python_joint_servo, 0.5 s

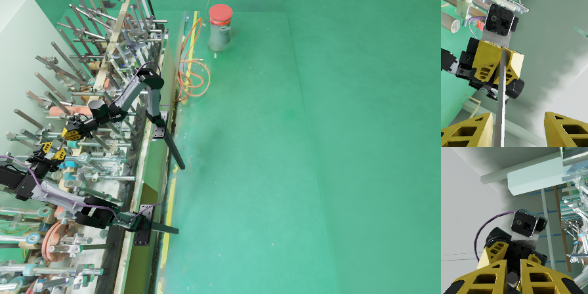R joints 43 69 42 40 -3 106, 289 -26 1234, 67 71 22, -5 34 -94, 6. L joints -18 91 97 -45 75 -80, 283 46 1272, -12 -98 -16, 45 -20 87, 36. Camera -406 389 2034, 1 -42 -91, -100 -2 0
right.servo_j([0.753, 1.207, 0.728, 0.704, -0.060, 1.858])
right.gripper.move(0.006)
left.servo_j([-0.322, 1.587, 1.697, -0.791, 1.305, -1.392])
left.gripper.move(0.036)

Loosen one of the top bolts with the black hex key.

right.servo_j([0.753, 1.206, 0.732, 0.700, -0.060, 1.858])
right.gripper.move(0.000)
left.servo_j([-0.321, 1.587, 1.697, -0.791, 1.308, -1.392])
left.gripper.move(0.056)
